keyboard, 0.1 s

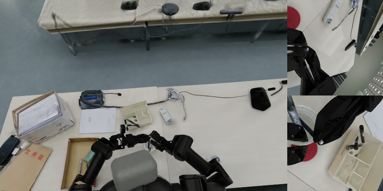R 43 1209 287, -38 83 41, 64 -8 76, 8. L 13 1174 294, 95 24 22, 32 -57 -76, 11. Camera 1323, -2 88 48, 100 2 0

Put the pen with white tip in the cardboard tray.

R> f1 s1 x8 L> a2 r28 w7 l1 x11
